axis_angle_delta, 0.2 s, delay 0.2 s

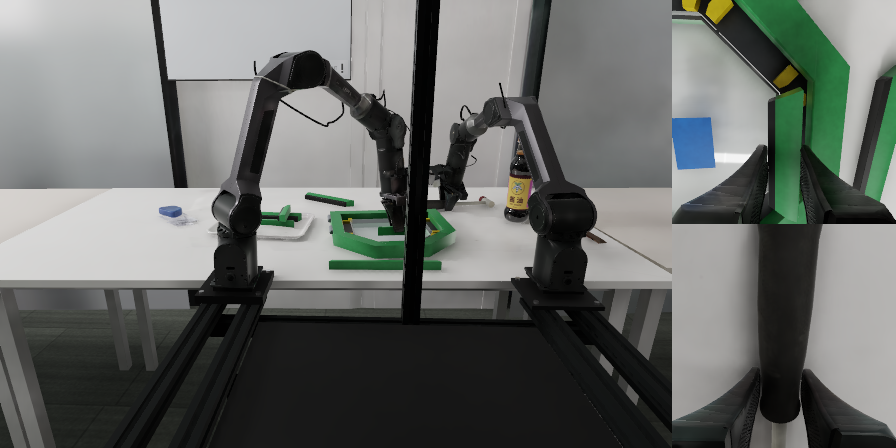R 518 -206 16, 23 9 -97, 94 24 24, 29. L 193 -24 61, -10 -12 -99, -99 -8 11, 22. Camera -757 90 386, 95 3 -32, 3 -100 -1

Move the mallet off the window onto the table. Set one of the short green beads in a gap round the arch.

right position: 0.0 -0.1 0.2; rotation: 0.03 -0.41 -0.91 0.3; gripper: 1.0
left position: 0.2 0.2 -1.3; rotation: 0.24 0.26 0.94 0.5; gripper: 0.9
